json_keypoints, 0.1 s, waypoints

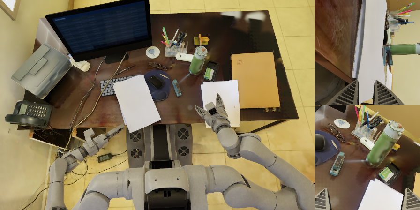R 369 -255 234, 77 3 -64, 34 -87 37, 119. L 299 231 39, 57 -77 -30, 13 -27 95, 24. Camera 31 22 1200, 33 -1 -95, -6 -100 0
{"right": {"points": [276.7, -258.5, 310.6, 345.8, -195.2, 208.6, 392.3, -315.3, 259.6]}, "left": {"points": [231.1, 323.5, 74.9, 302.1, 225.3, 60.6, 296.4, 237.4, 18.2]}}

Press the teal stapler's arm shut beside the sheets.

{"right": {"points": [276.7, -258.5, 310.6, 345.9, -195.2, 208.6, 392.3, -315.2, 259.6]}, "left": {"points": [207.2, 335.5, 68.3, 287.8, 243.8, 63.3, 281.8, 252.6, 18.3]}}
